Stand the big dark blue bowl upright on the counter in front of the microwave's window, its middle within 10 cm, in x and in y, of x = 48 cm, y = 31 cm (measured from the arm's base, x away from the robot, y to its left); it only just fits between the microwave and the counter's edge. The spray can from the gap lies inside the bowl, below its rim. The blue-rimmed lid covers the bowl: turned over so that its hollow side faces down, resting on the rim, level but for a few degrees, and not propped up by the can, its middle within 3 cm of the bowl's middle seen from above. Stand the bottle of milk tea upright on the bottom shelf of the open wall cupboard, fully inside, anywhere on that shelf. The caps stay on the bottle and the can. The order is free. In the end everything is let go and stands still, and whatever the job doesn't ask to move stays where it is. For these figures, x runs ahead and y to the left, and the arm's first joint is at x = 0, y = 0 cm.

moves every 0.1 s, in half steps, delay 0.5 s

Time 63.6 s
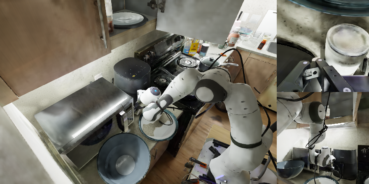C544 R488730432457586526450501414055e583603367

R504498495
R510476493
R515452491
R520432489
R525416489
R524434491
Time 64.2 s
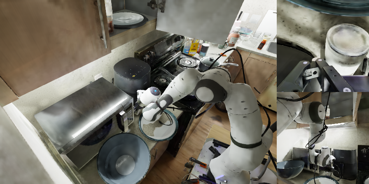C544 R488730431457587525450500414055e583603367

R520456494
R515478496
R510492498
R506496501
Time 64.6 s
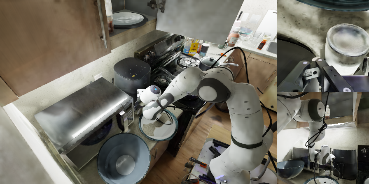C544 R489723430457587525450500413055e586599365

R504496502
R503494503
R500492504
R499494502
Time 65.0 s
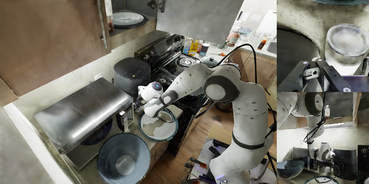C544 R490719429457587525450500413055e588595363

R499496502
hold
hold
hold
